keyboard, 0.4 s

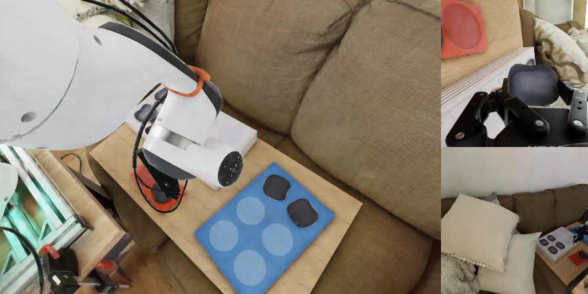R -242 543 366, -65 50 57, -27 -85 45, 75. Camera 880, -9 86 50, 99 11 0

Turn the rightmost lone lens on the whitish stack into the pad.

> a20 f2 s10 i11 q8 l10 x39
